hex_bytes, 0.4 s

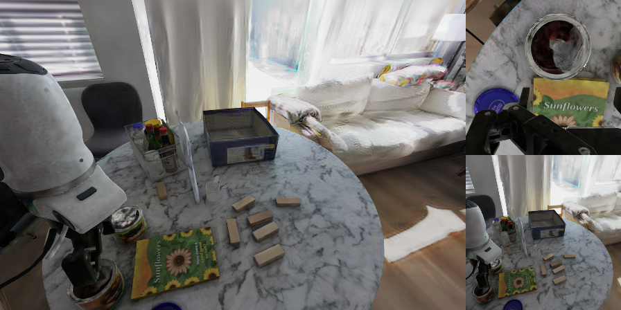R -240 380 208, -6 100 1, -28 -3 96, 88. Camera 504, 0 57 82, 100 -1 0

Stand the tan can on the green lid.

8037FE8078027FB80D000
